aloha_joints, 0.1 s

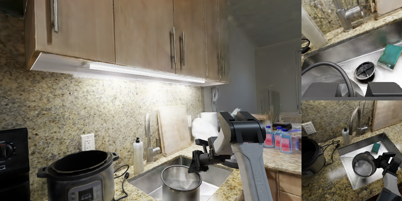R joints -53 112 66 10 -47 -7, 374 -294 191, 91 1 -40, -14 -93 -34, 9. Camera -46 402 576, 71 -71 1, -71 -71 -4
[-0.924, 1.952, 1.147, 0.170, -0.826, -0.114, 0.12]

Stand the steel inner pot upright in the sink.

[-0.929, 2.040, 1.122, 0.154, -0.832, -0.135, 0.00]
